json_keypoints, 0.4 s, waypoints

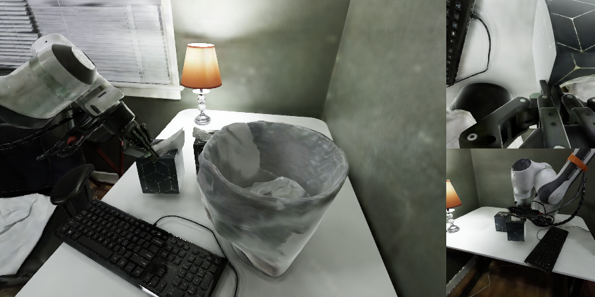R 584 -45 164, 19 -49 -85, 93 36 0, 8. Camera 173 -432 522, 78 33 -53, 39 -92 -1
{"arm": {"points": [561.6, 13.2, 266.1, 571.4, -50.5, 164.0, 597.1, -40.4, 163.9]}}

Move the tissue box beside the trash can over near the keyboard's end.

{"arm": {"points": [582.2, 33.7, 267.6, 596.0, -28.7, 165.5, 614.7, -21.4, 165.5]}}
